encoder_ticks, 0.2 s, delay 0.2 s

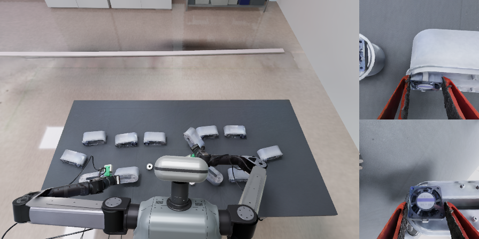R joints 15 149 -56 -68 -83 -34, 467 -97 96, 63 17 -76, 55 59 59, 38. L joints 2 88 -29 71 56 -91, 247 380 92, 47 -7 -88, 14 -98 16, 38. Camera -129 7 1303, 57 1 -82, 5 -100 2
2213,3739,1405,1271,1106,1661,38,2074,3047,1713,2850,2681,1007,38

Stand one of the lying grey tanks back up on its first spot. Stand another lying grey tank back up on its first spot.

2194,3710,1442,1215,1099,1866,0,1957,3058,1673,2599,2698,1118,0
